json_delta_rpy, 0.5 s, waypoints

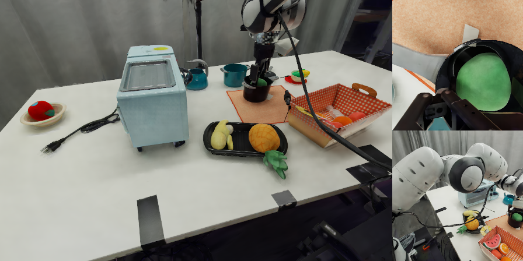R 746 -132 69, -1 1 -100, -50 87 1, 71. Camera 147 393 434, 73 -28 -63, -39 -92 -4

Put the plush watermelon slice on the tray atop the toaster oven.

{"arm": {"position": {"x": -6.0, "y": -2.1, "z": 34.4}, "rotation": {"roll": 0.8, "pitch": 0.0, "yaw": -1.1}}}
